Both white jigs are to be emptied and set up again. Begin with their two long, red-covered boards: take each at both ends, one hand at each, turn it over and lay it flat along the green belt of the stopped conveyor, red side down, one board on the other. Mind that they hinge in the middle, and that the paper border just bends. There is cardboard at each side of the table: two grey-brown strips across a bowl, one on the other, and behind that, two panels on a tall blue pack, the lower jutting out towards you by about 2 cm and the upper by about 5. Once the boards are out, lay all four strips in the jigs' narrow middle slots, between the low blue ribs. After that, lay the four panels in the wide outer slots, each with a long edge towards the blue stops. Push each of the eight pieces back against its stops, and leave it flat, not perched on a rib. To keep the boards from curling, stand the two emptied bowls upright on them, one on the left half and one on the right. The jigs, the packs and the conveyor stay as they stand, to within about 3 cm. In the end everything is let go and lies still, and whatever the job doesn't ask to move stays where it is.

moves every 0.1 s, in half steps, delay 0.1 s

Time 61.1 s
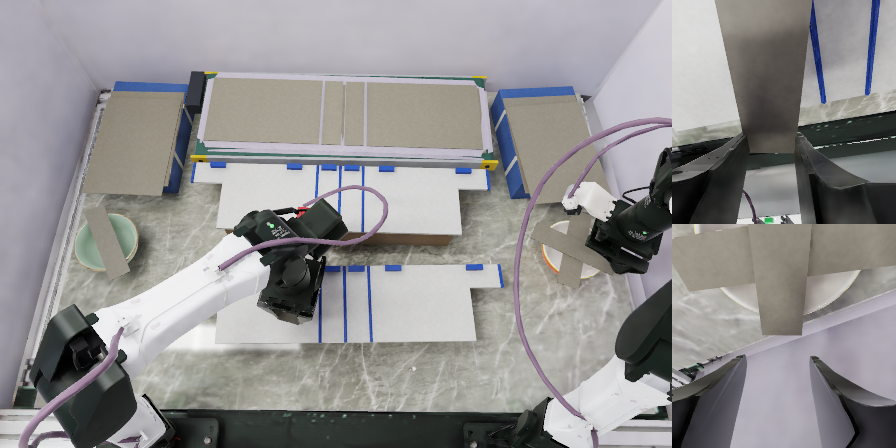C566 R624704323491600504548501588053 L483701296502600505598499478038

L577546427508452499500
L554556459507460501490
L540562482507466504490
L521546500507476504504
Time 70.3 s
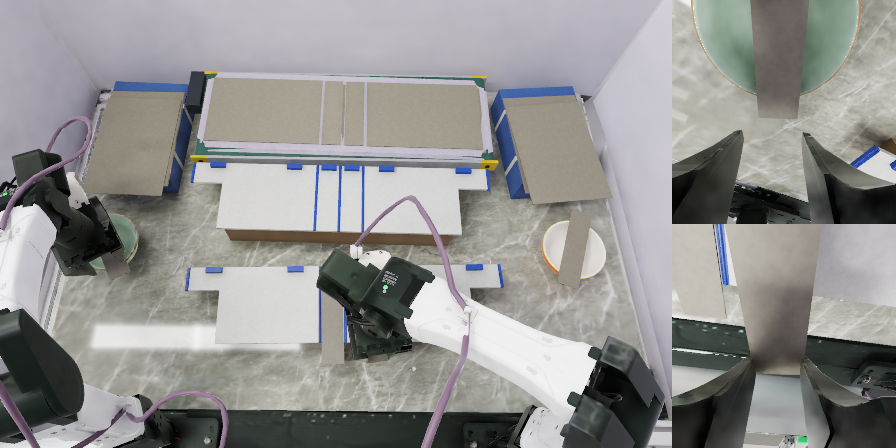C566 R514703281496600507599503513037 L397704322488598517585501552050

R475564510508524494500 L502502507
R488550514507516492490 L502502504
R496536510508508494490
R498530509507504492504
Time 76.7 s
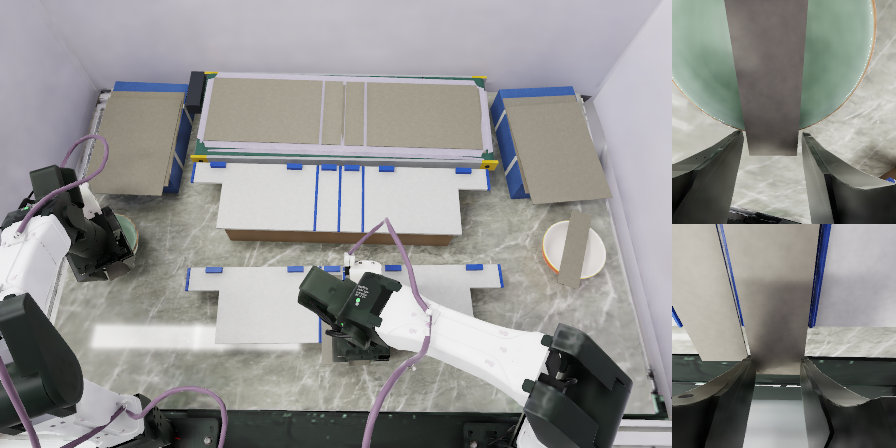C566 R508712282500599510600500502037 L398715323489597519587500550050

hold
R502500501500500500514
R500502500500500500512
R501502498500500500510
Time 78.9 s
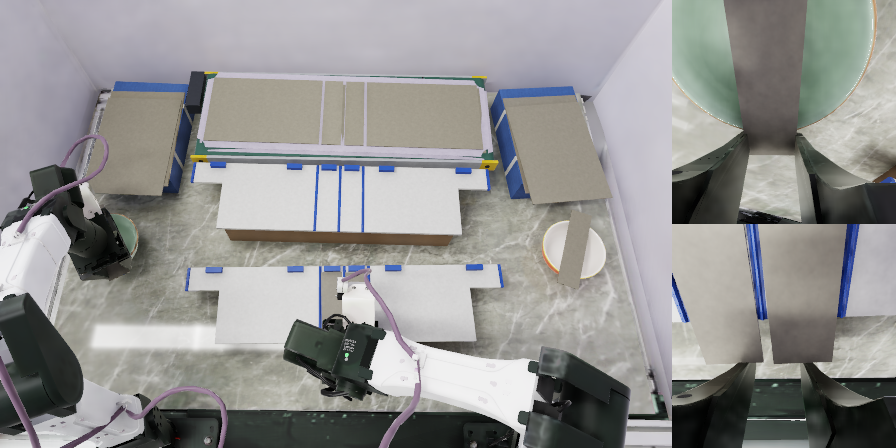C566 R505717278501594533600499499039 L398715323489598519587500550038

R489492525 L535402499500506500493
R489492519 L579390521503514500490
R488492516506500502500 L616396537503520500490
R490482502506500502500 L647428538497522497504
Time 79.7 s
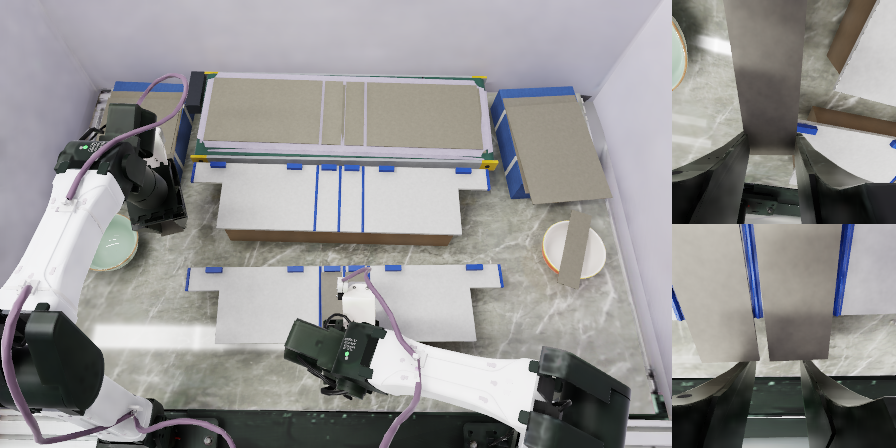C566 R506716279503595532600498498039 L432693336497597524597497525038

R590378618496512499500 L655508505496512505504
R620408618492510493506 L653512498498512506500
R629434602487504491506 L653516495499510504500
R634450587484498494508 L651526485499510504490
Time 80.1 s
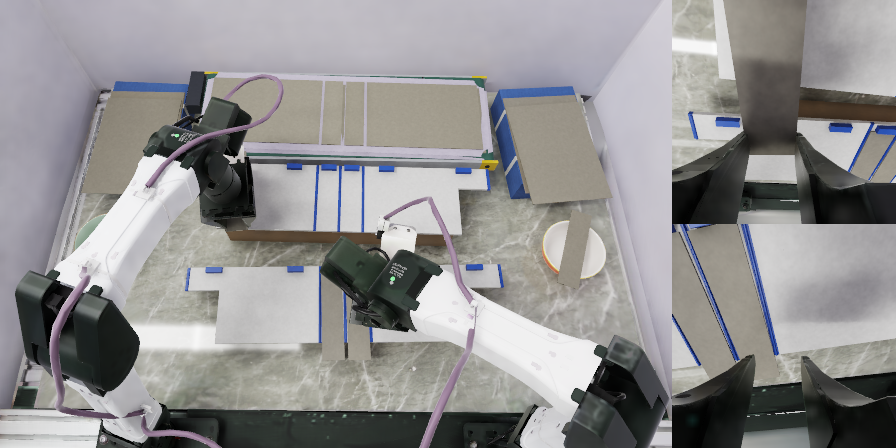C566 R519701299507595531599498483042 L460694337501598522599497510038

R633450581486496501500 L647534480500510506490
R638452575489496504505 L626538480500506506504
R641454567492496506500 L608542485502504507500
R646460555496494507500 L574544501503498505500
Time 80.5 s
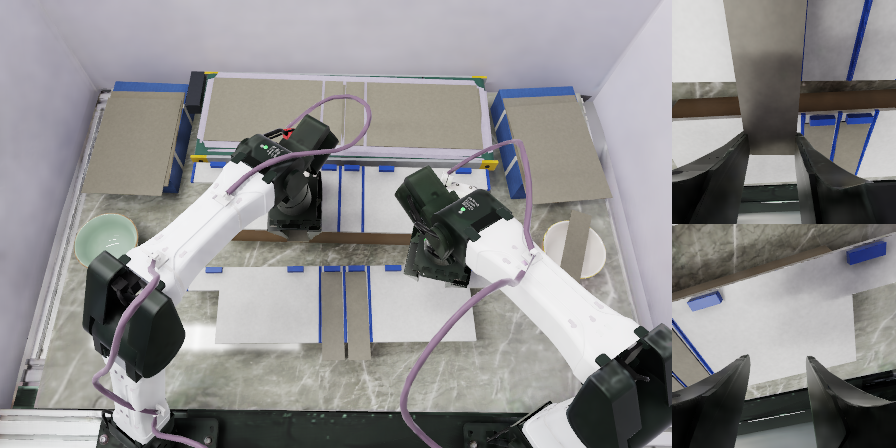C566 R543697314512597523596494474049 L486698333504598521600496498038

R648464546498494509500 L551546515503496505490
R651470536501494508500 L523534520505492504490
R654472530503494508500 L506520521506492502504
R654480518506494508500 L498508517506492502500
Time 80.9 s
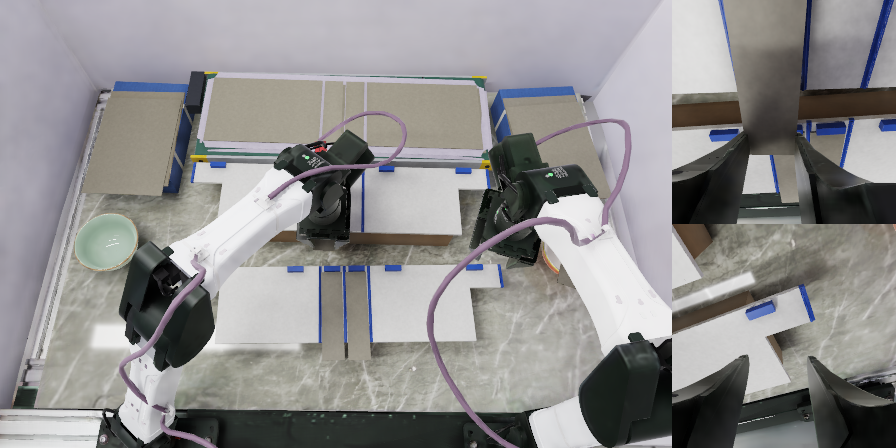C566 R570696321512598517594494466049 L495704332502598519600498496038

R655490513509494508500 L497502516507494501500
R642506504513492506500 L497502516507494501500
R628520500513490503500 L497502516507494501490
R588544497510486504500 L495502514506494502490
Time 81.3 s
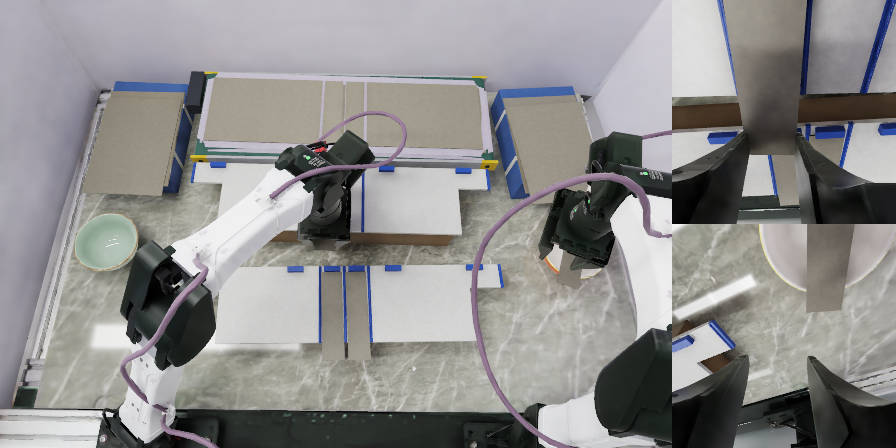C566 R597696320512598517591496459049 L495705332502598519600498497038

R556560496507486504500 L496502510504496501504
R522548506507484504500 L495502506
R505528515510486504500 L496502505
R497508521510488504500 L497502500
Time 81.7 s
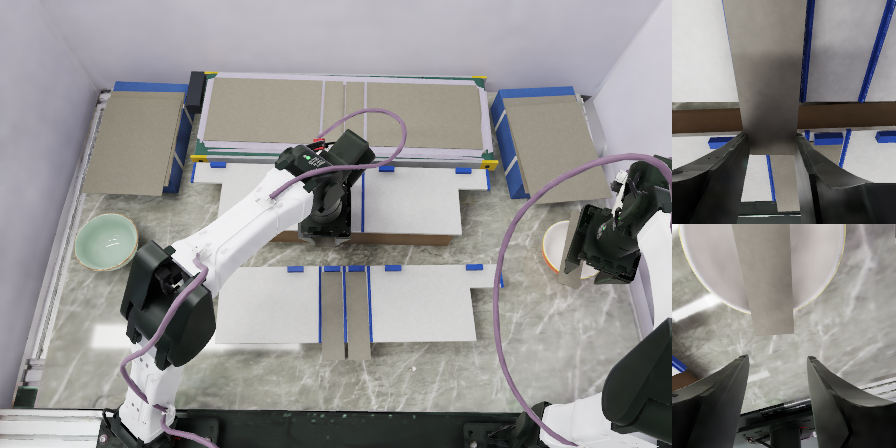C566 R607703316511598517591497460049 L495705334502598522600499499038

R496502520509490502500 L497502497
R494502513506492502500 L498502496
R494502510505494504500 L497502497499500502490
R493502508505494504500 L497502497
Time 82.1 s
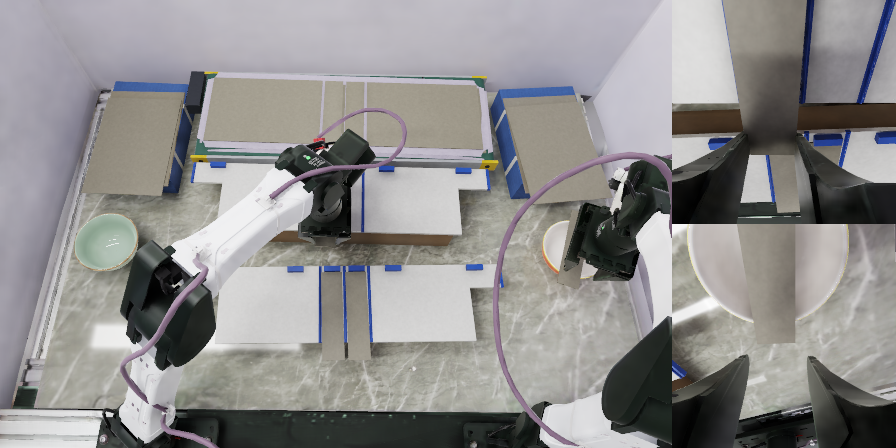C566 R607704318511597520592497462049 L495705334502597522600499499038

R493502505 L498502496499500502504
R496502502 L498502496
L497502497
L497502497
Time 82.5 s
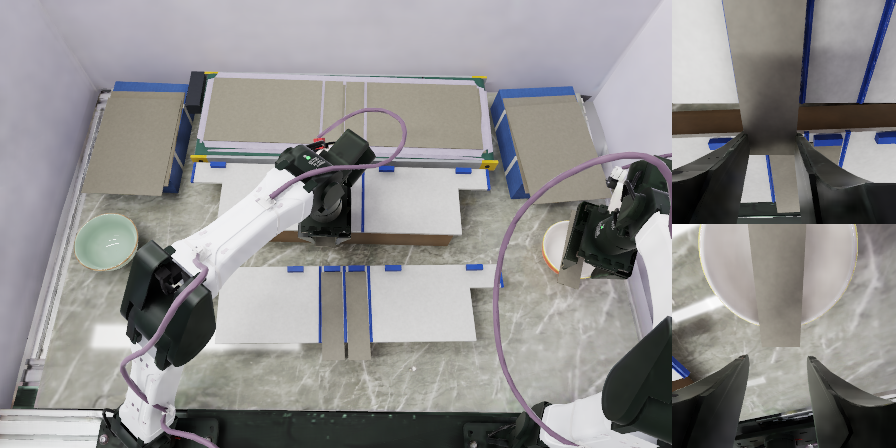C566 R607704319509597522593500464049 L495705334502597522600499499038

L497502497
L498502496
R500524494 L500508497497500503490
R501548493 L501516498495500503504
R501560493 L500514500
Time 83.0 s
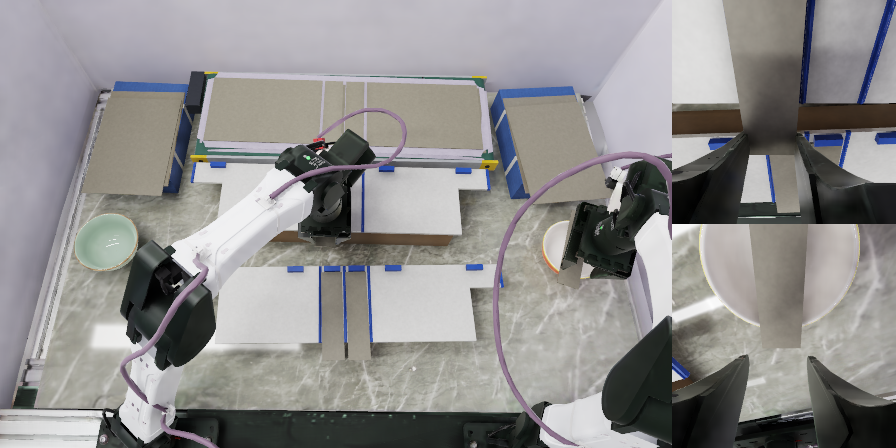C566 R606706319509597522593500464049 L495705334501597522600499499038

R504554501 L502512501
R509534511 L503502503500500500490
R509522514 L506494502
R508510509 L505492504501500498504
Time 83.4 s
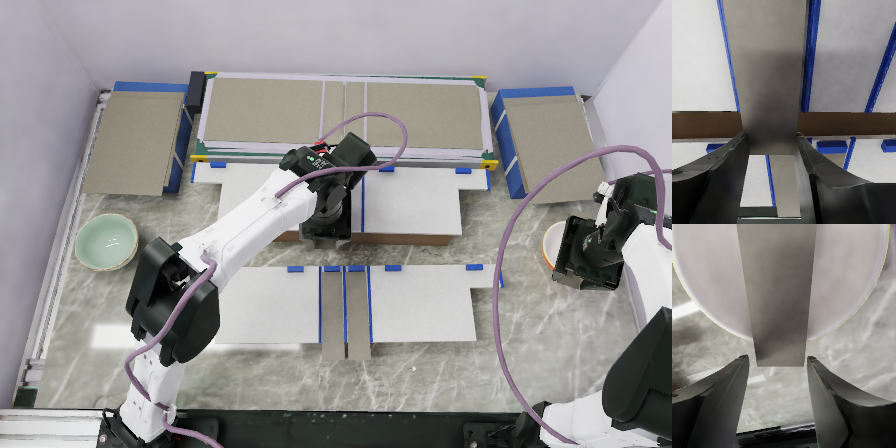C566 R606714317508597521594500465049 L495707334500598521600501499037

R508506507 L503492503
R506506502 L503492503
R504504501 L505494504
R503504500 L503494503
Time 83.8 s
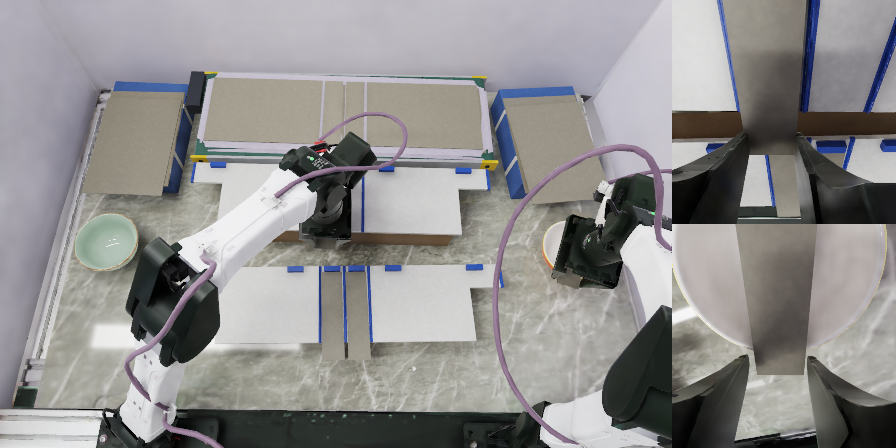C566 R606714318509597523594500465049 L495707334500598521600500499038

R504504498 L502496501
R504504498
R503502500
hold
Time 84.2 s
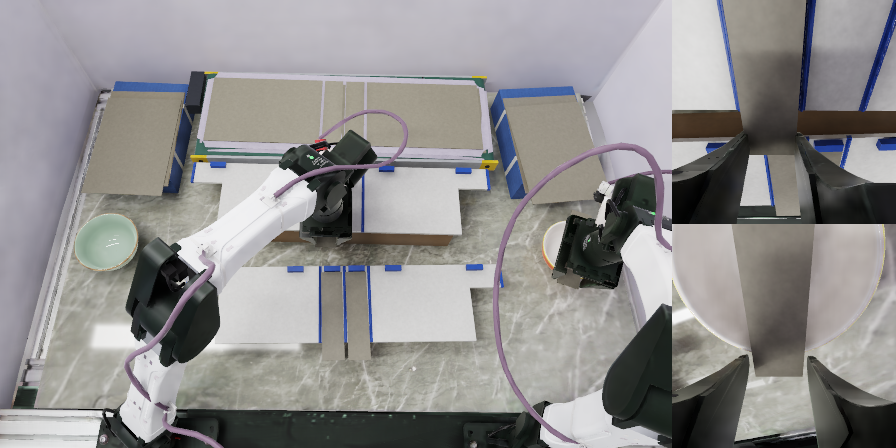C566 R606715318509597522593500464049 L495706334500598521600500499038

hold
hold
hold
L500502500500500500514
L500502500500500500513
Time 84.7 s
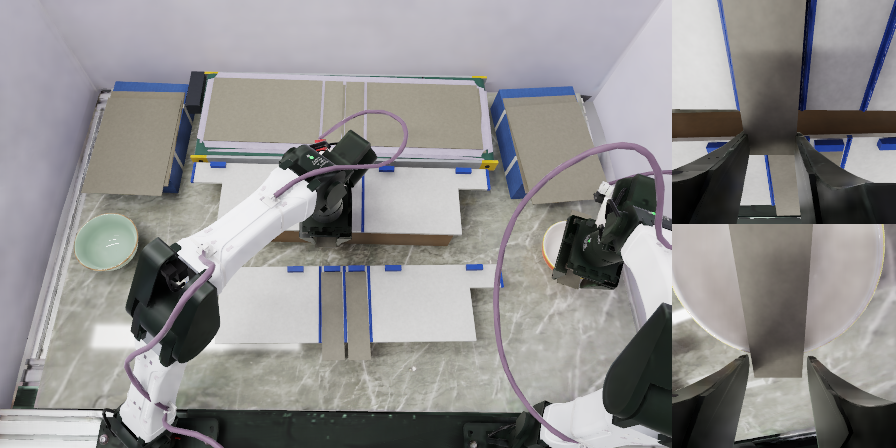C566 R606715318509597522593500464049 L495706334500598521600500499038

R500498500500500500494 L492474503501500498510
R500498500500500500494 L482446508
R500494500500500500482 L442416524508500497500
R498488499500500500486 L402398539515502495500
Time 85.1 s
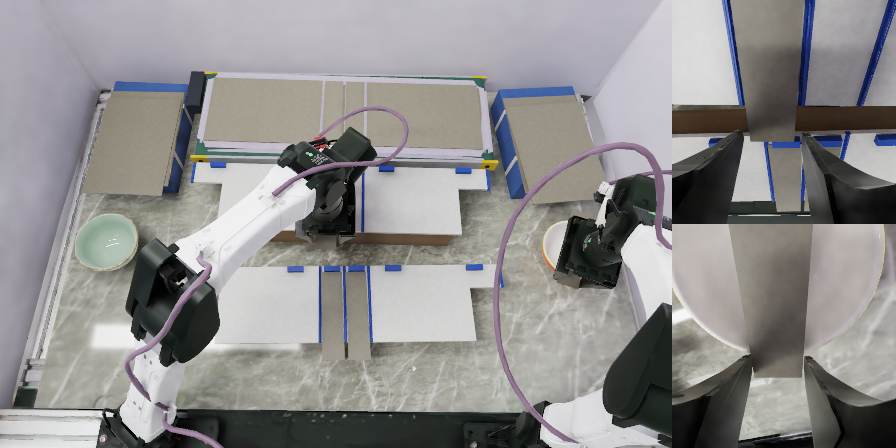C566 R606715318509597522593500464042 L495703335501598522600499500050

R497466492500500500490 L356406544522504496500
R493442486500500500494 L333406546531506495500
R458406506499494502494 L328424536540510497500
R427372532500490500493 L338442540548514499500
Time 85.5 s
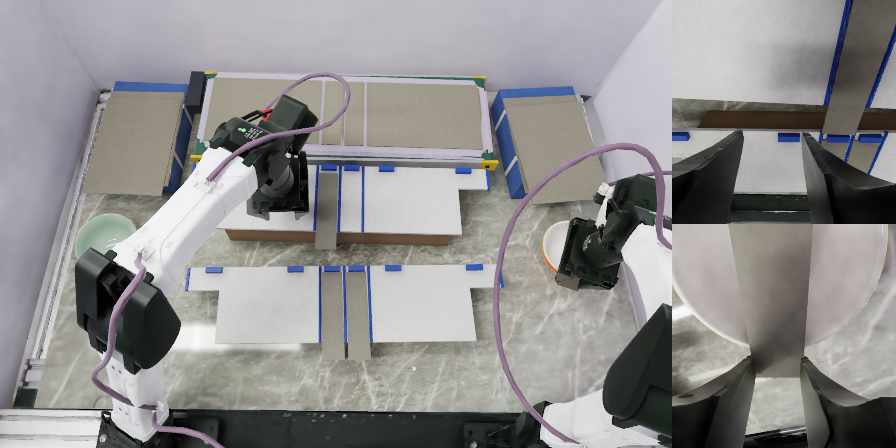C566 R606713317508598520593500464037 L472692342500596528600499505050

R385374562503486500490 L342468535551514505500
R354396567500486500504 L342480535555514510500
R339438548493490502500 L342492527558512519500
R338466537487496502500 L341498521560510523500
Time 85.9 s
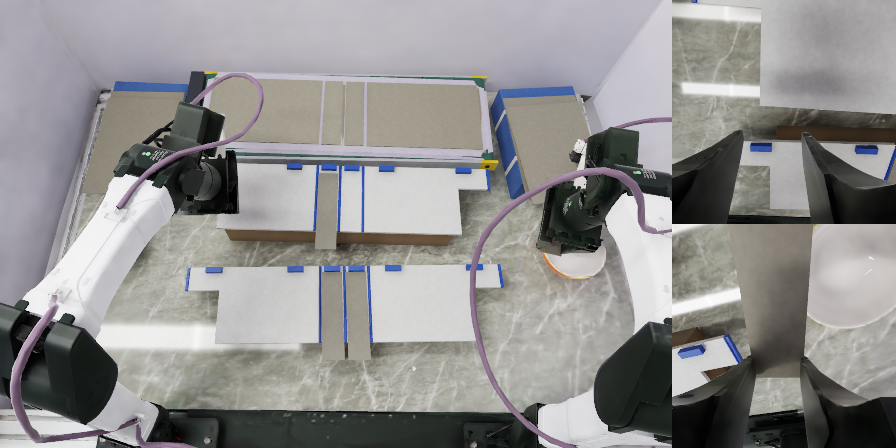C566 R589696328505596526597501477037 L445691342497590543600501505050

R338482528489498501500 L343510509562508530500
R335482526494498498500 L347518505562506535500
R333484519498498496500 L368532505556504536500
R332486510500500497490 L389538509554504536500
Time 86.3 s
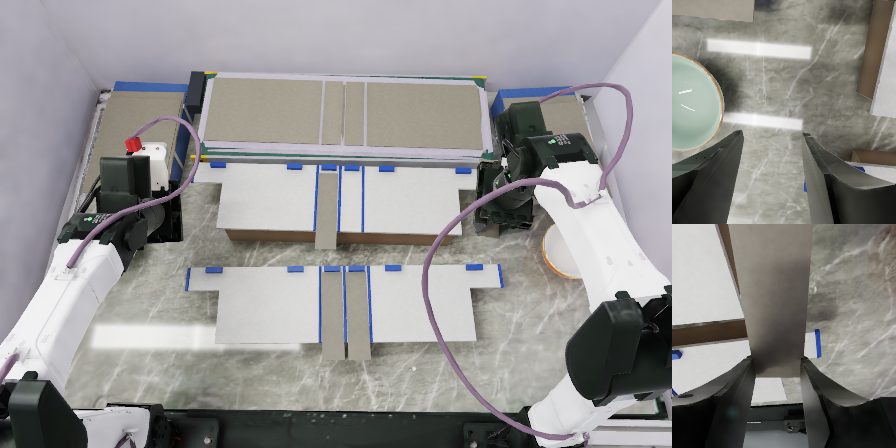C566 R562695334501598521599502486037 L420699336486580558599511508050

R333494500500500497490 L426534524546506529500
R335500492503502497504 L454528532538508523500
R339508484503500497500 L480496541534508516500
R341514478503500497500 L489480540529508512500
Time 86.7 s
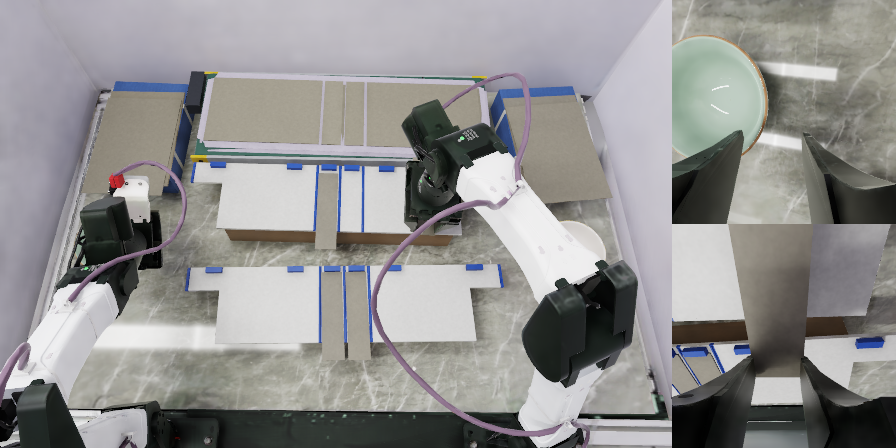C566 R534696335500598521600502494037 L408710334478571567597521511050

R364518480504502498490 L495480530522506508500
R386522485505504497490 L497486519515504507500
R420524497505508497504 L498494511512504505500
R443524514507508498500 L499496507509504505500
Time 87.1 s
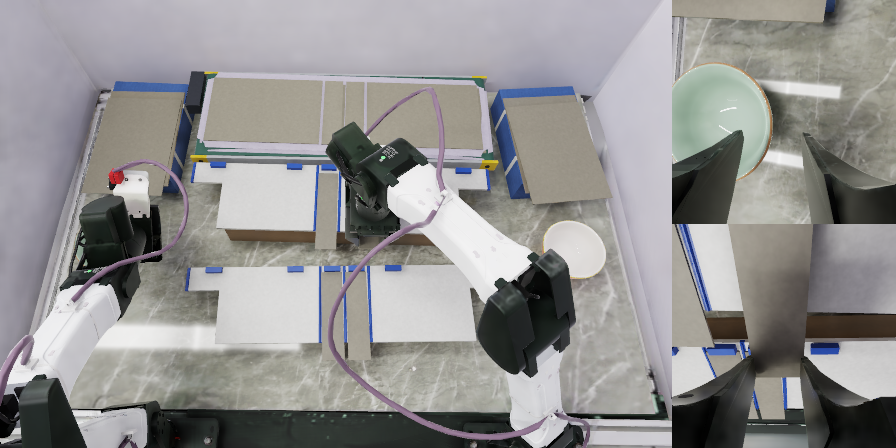C566 R512702331499598520600501499037 L407708337477565572597523511050

R469512518507508498500 L498496506507502504500
R484498515508508499490 L500494506506502502500
R489486512510506501490 L501490508
R491484511510504501504 L500494503
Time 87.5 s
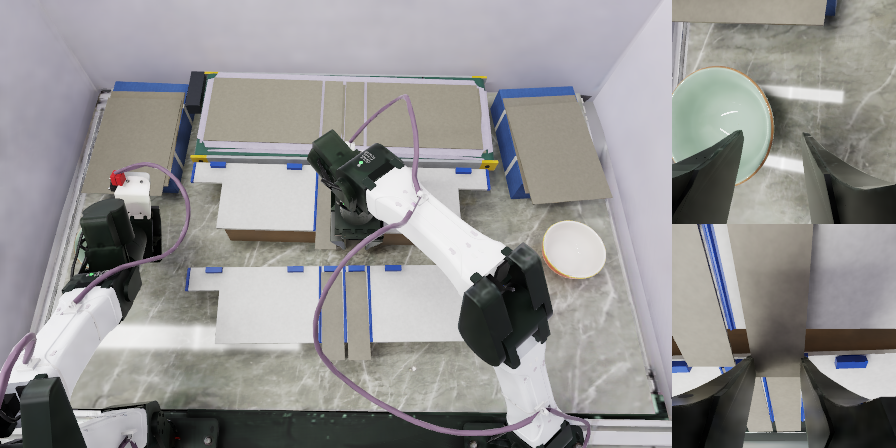C566 R508706332501598519600500497037 L407708338477563574597524510050

R491484511508504499500
R492484509508504499500
R492484506507504501490
R494490500
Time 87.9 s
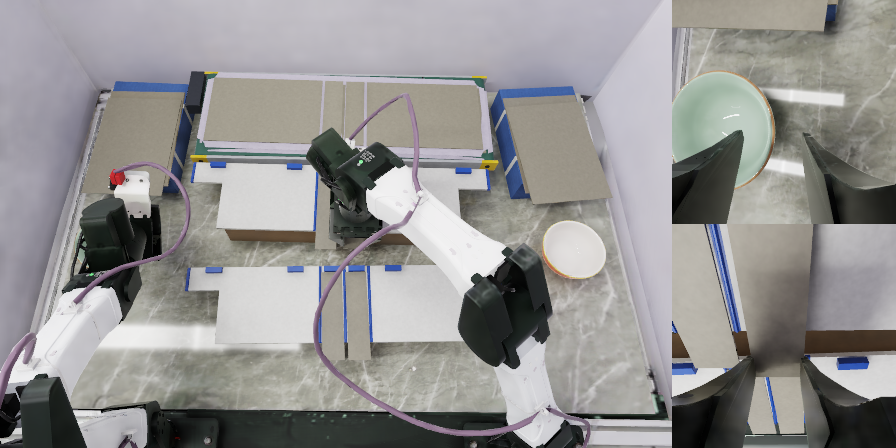C566 R507705333501598522600500496037 L407707338476562575596524510050

R498496499501500498504
R500496500
R502496501
R501498498500500500490
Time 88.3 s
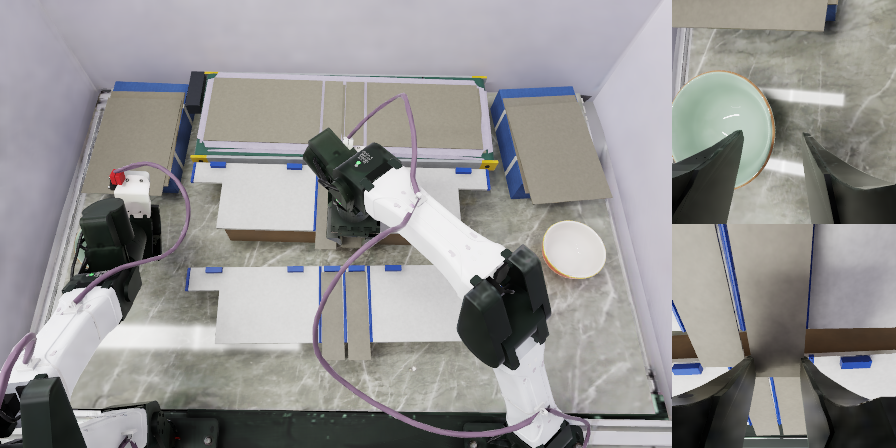C566 R506704333501597524600500495037 L407707338476562575596524510050

R503500497
R504502495497500500504
R504502495
R503502497
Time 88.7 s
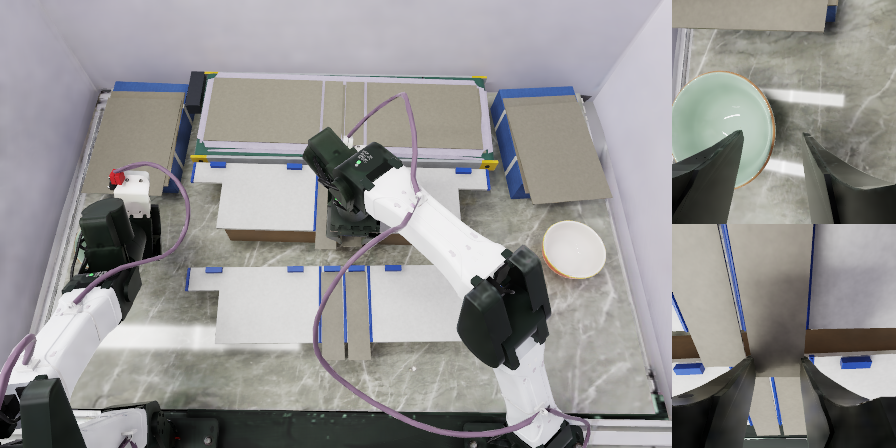C566 R506704333501597524600500495037 L407707339476562575596524510050

R503502497498500499490 L501504498
R503502497
R503502497498500499504
hold
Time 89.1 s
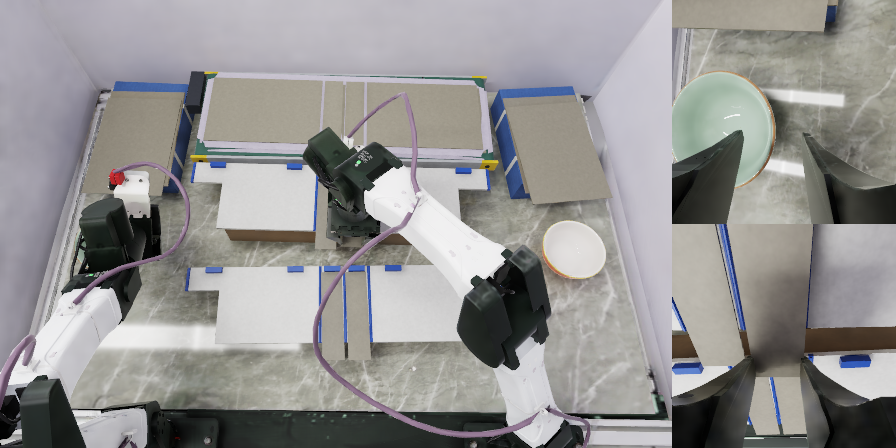C566 R506704333501597524600500495037 L407707338476562575596524510050

hold
R500502500500500500490
R500500500
R497506500499498502504
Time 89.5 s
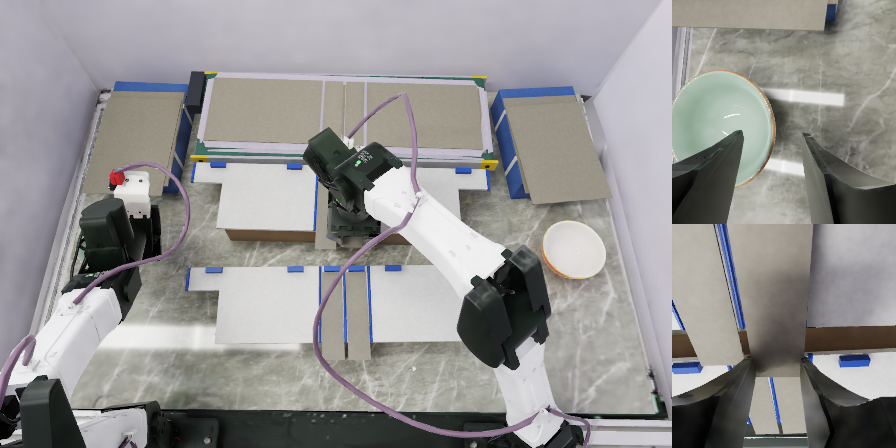C566 R506704333501597523600500495037 L407707338476562575596524510050

R492510501496498502500
R492510501
R492510501496498502490
R493508502
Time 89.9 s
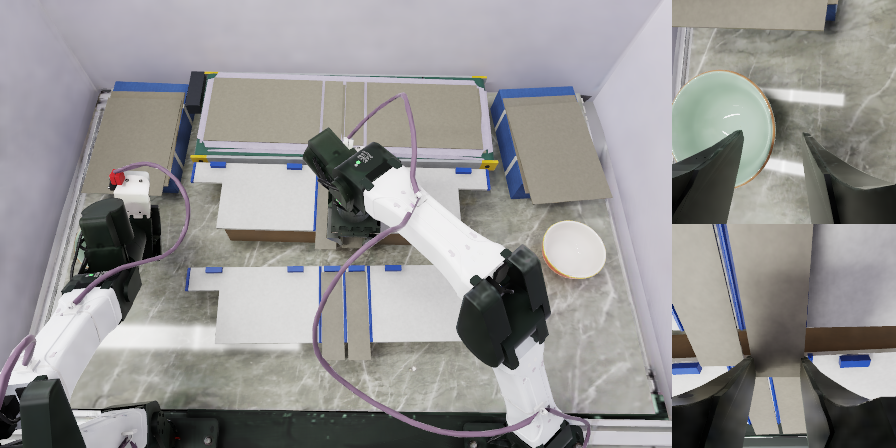C566 R506704333502597523600499495037 L407707338476562575596524510050

R493504502497498503504
R493500502
R496500502
R499500502500498500490
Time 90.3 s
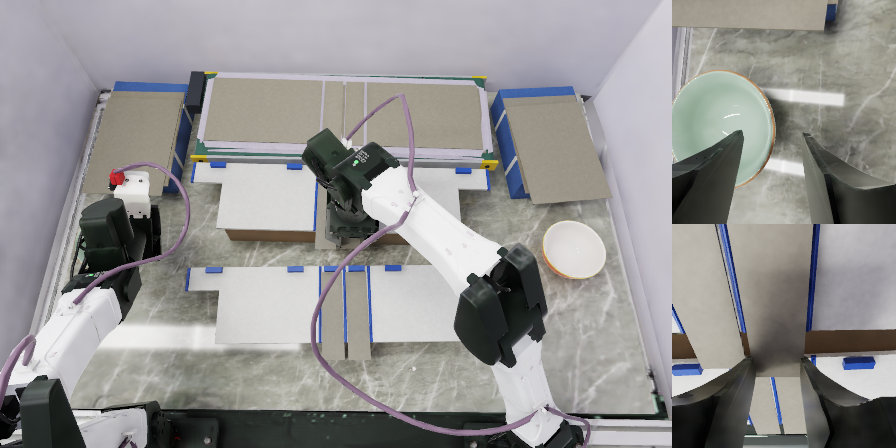C566 R505705333501598522600500496038 L407707338476562575596524510050

hold
hold
hold
hold
hold
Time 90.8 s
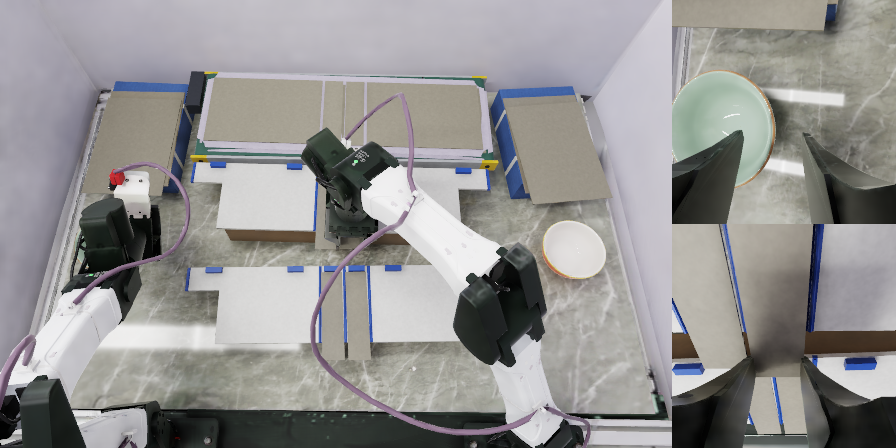C566 R505705333500598521600501496038 L407707338476562575596524510050

R502500501500500500514
R502500501500500500512
R502500501500500500511
hold
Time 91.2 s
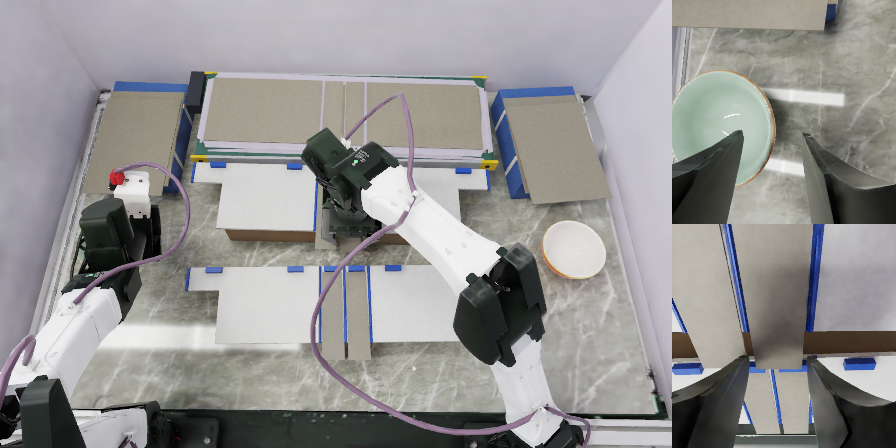C566 R505705333500598521600500497049 L407707338476562575596524510050

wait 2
R495484493504502501500
R489470485508500499500
R476478461516502500500
R464486437521502500500
R466504436526502501500
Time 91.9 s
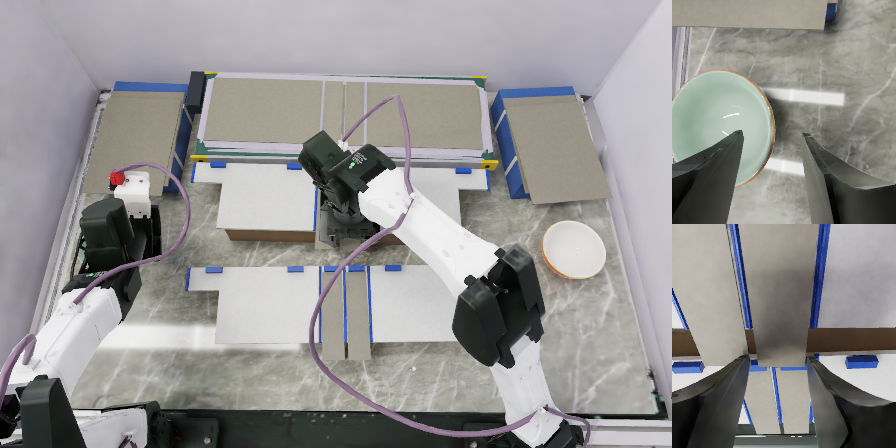C566 R504706330502597522600499498049 L407707338476562575596524510050

R470514452529504504500
R482512500526508507489
R491510532522510508489
R495496549518510507492
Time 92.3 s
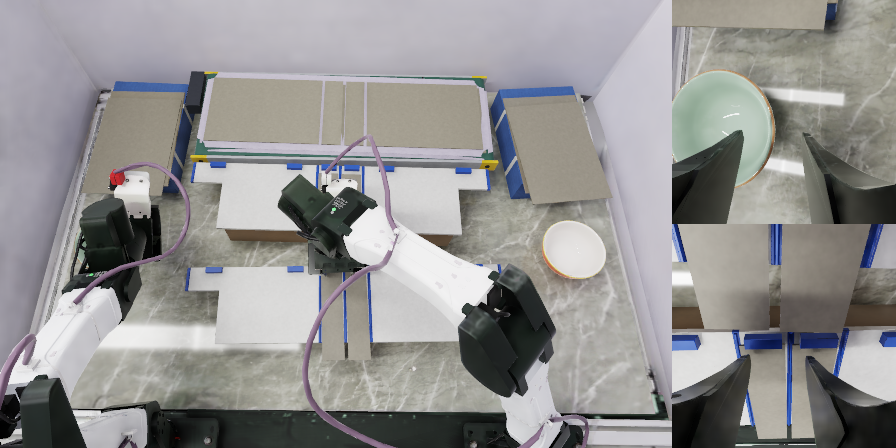C566 R500709321502596529600497502043 L407707338476562575596524510050

R501494551514510505500
R508494552510510504500
R504494554509508502500
R503496542507506501500
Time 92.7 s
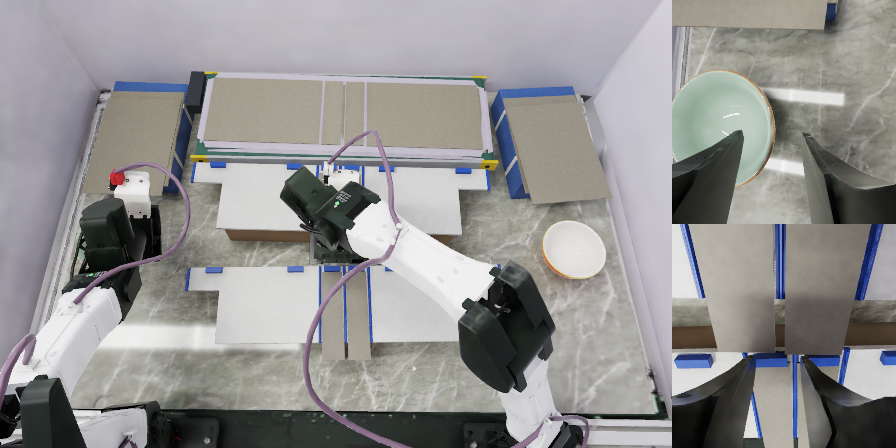C566 R499709326500595532600500498039 L407707338476562575596524510050

R502498531506504500500
R506500518
R506500518506502500500
R503500508506502500500
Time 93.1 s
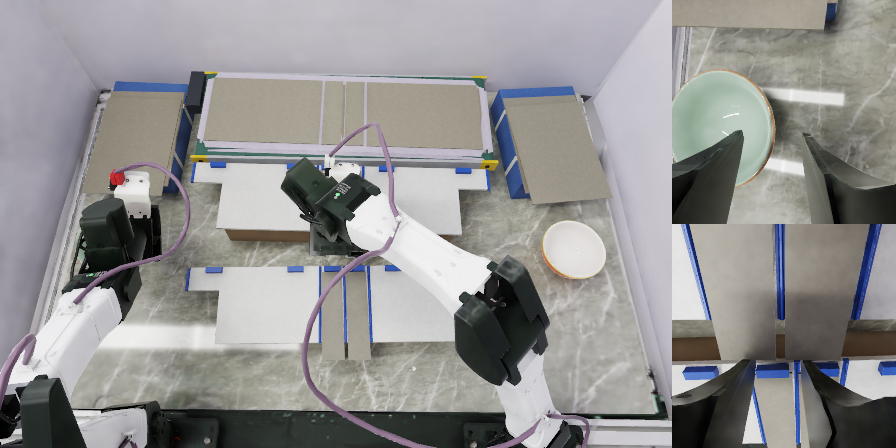C566 R499709329500595533600501497039 L407707338476562575596524510050

R504500498506502500500
R514474496507502501500
R525448490508502499500
R566416510513502501500
R605386525517502502500
R649382545523502504500
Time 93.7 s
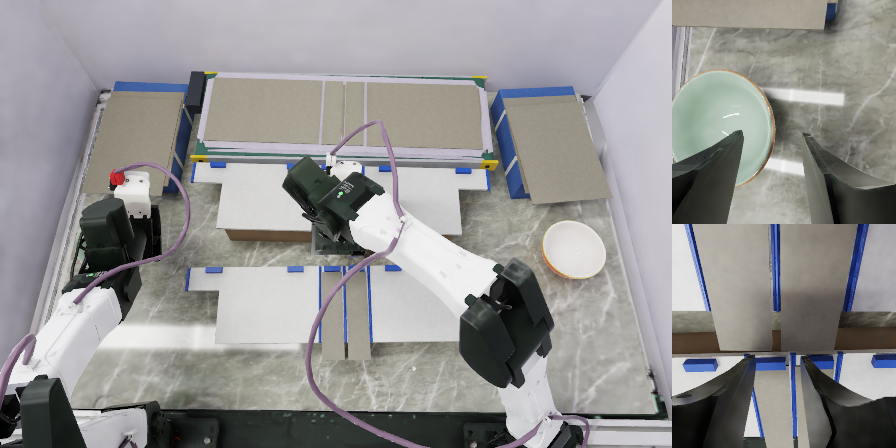C566 R501704329500594534600501498039 L407707338476562575596524510050

R675398554526502501500
R685434547527498497500
R672460543529492494500
R665480532533490492500
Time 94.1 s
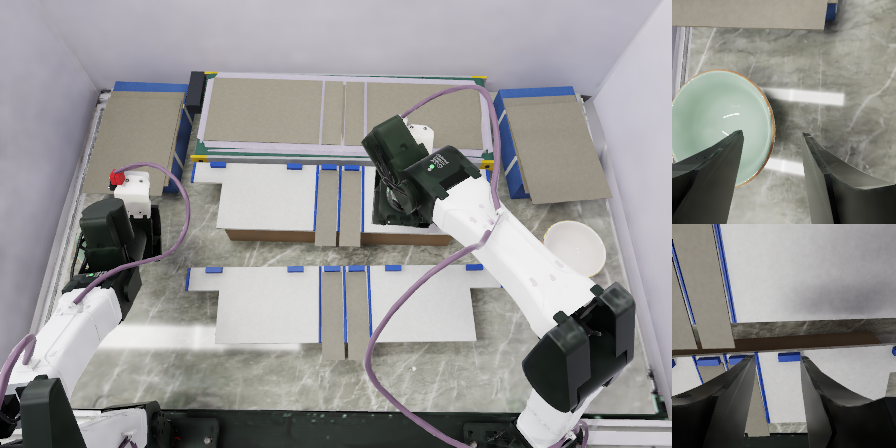C566 R528689337501590543600502493039 L407707338476562575596524510050

R664484531536490492500
R663490526542490489500
R663492523544490486500
R661506513545492478505
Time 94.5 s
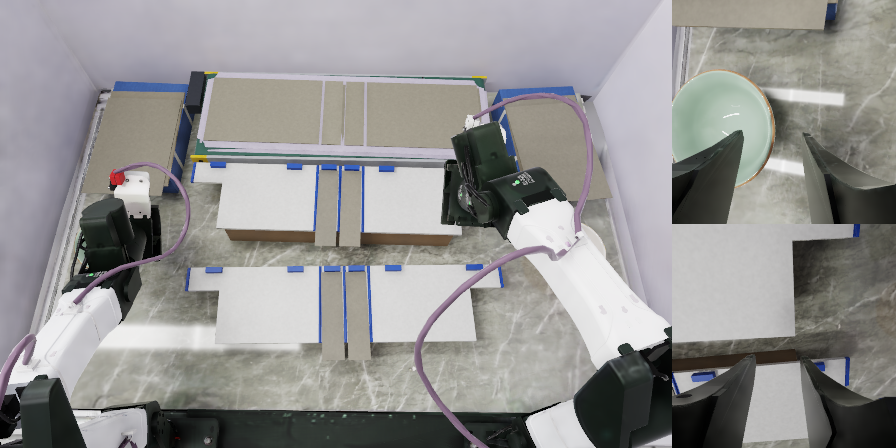C566 R556690338506585553600497493039 L407707338476562575596524510050

R658514505546492474505
R649530497545494470505
R644538493543494466500
R612544499540494469500
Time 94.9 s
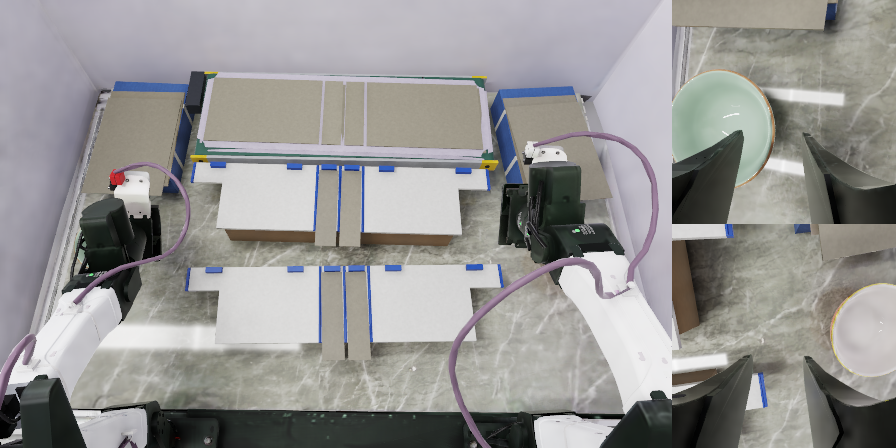C566 R582697334517576562599486490044 L407707338476562575596524510050

R586548508538494472500
R547532522533492481500
R523516528529492488500
R509496532525494493500
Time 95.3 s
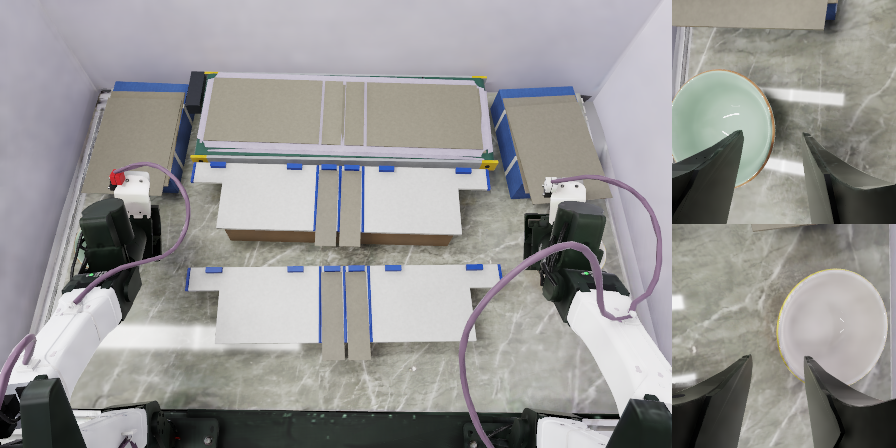C566 R596708330525569568596475489044 L407707338476562575596524510050

R506494524520496496500
R502498513513498498500
R502502507511498499500
R500504503508500499500
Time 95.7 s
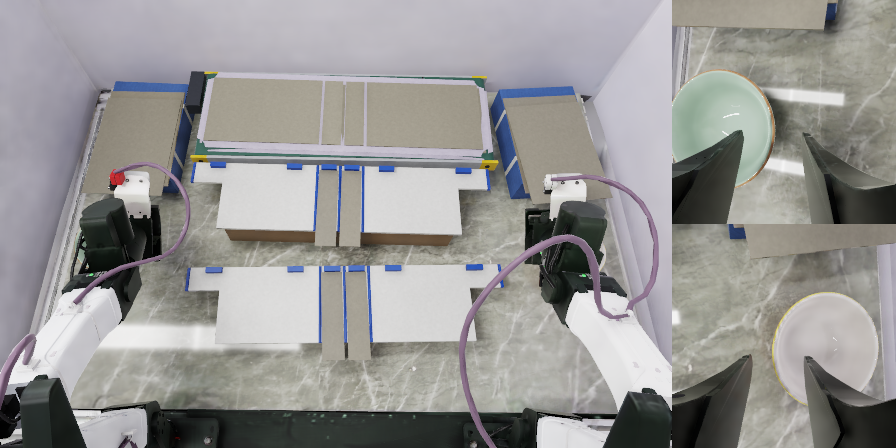C566 R596707333525564573596473490044 L407707338476562575596524510050

R502506501507500501500
R500504500
R502498504506500500500
R500494506
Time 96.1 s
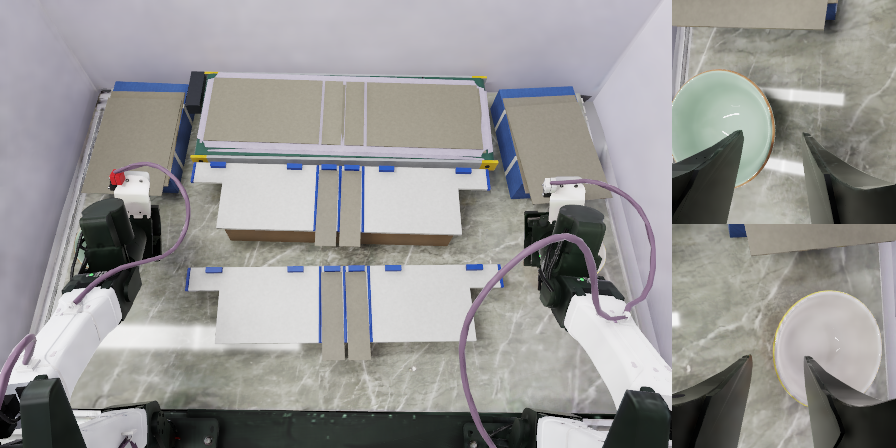C566 R596708333525563574596474490044 L407707338476562575596524510050

R500496503
hold
hold
hold
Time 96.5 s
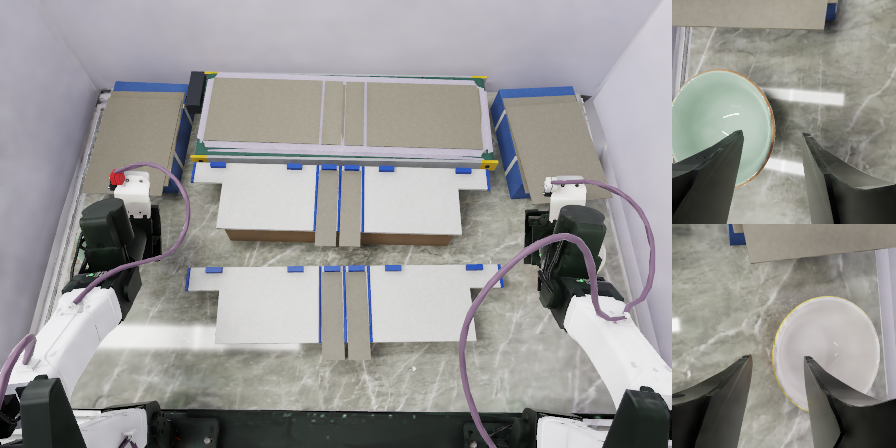C566 R597707334525561575596474489044 L407707338476562575596524510050

hold
R503518503 L492516506
R509538508 L484534510
R515554513 L478550516
R518564519 L476552522503500500500
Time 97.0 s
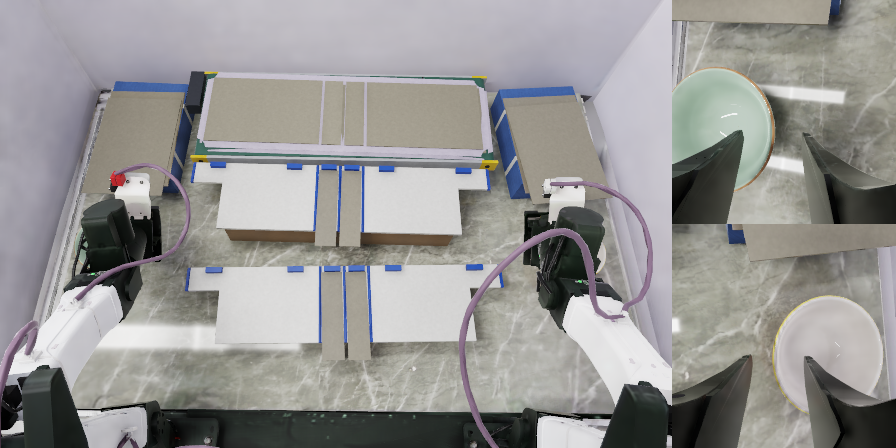C566 R597710334525561575596474489044 L406711338475564573596524511050

R514544520 L482532527507502501500
R509522523506498500500 L489514531511504502500
R504502520508498499500 L495496527511506502500
R502496515508498499500 L499488523511506502500
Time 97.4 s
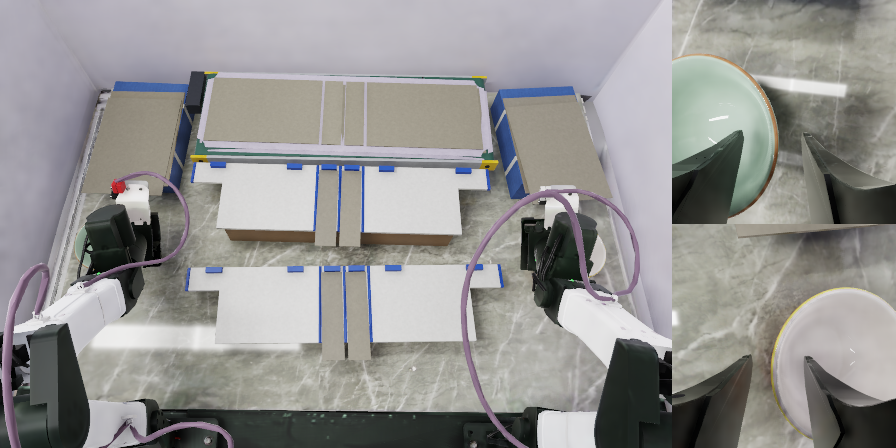C566 R599719335525563573596474489044 L402720339474566571596524513050

R502498510 L501488517509506502500
R502502504 L501488514506506502500
R500504503500498500487 L502490510504506501484
R502504501497498500487 L502492510504506501484
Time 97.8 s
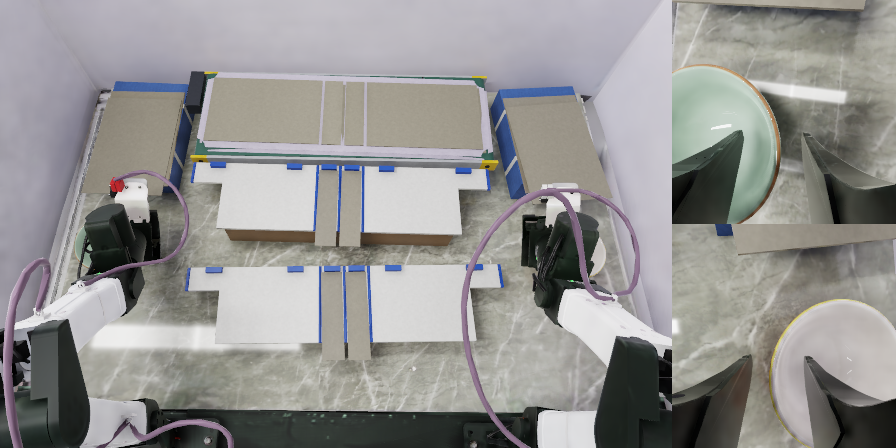C566 R599718337525561575596474489043 L402719340474564572596524514047

R500506500497500500490 L502492510504506501489
L502494507
L502496504
hold
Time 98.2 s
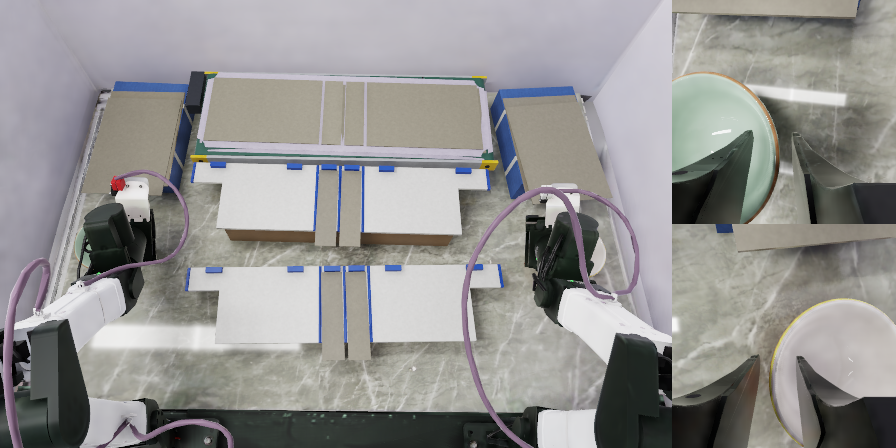C566 R599718336525561575596474489032 L402718341475562574596524512034

R500498503500500500480 L500500500500500500480
R500498503500500500480 L498500499500498500480
R500498503500500500486 L498500499500498500485
hold
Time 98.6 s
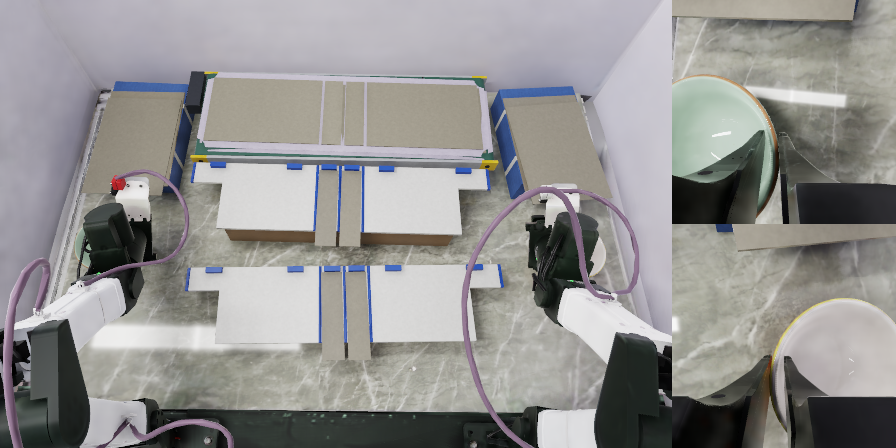C566 R599719336525561575596474490012 L403718342476562575596524511015

hold
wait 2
R496460505500500500488 L503470500500500500487
R492424506500500500488 L506440502498500499487
R477376520503498500494 L522394511498500499492
